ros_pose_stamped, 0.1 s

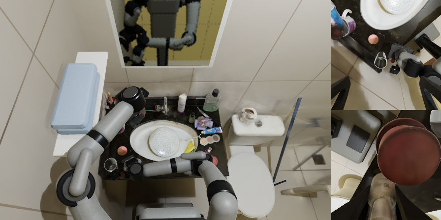R 279 177 35, -3 4 -100, 87 49 -1, 28. L 402 155 411, 0 -2 -100, -69 -72 1, 89. Camera -4 27 1196, 49 -3 -87, -3 -100 1
right_pose: {position: {x: 0.2793, y: 0.1766, z: 0.0353}, orientation: {x: -0.506, y: -0.862, z: -0.010, w: 0.022}}
right_gripper: {position: 0.0283}
left_pose: {position: {x: 0.4016, y: 0.1551, z: 0.4109}, orientation: {x: 0.928, y: -0.373, z: 0.006, w: 0.009}}
left_gripper: {position: 0.0888}

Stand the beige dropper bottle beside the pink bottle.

right_pose: {position: {x: 0.2797, y: 0.1785, z: 0.0288}, orientation: {x: -0.501, y: -0.865, z: -0.013, w: 0.021}}
right_gripper: {position: 0.0175}
left_pose: {position: {x: 0.4016, y: 0.1571, z: 0.4099}, orientation: {x: 0.928, y: -0.373, z: 0.006, w: 0.009}}
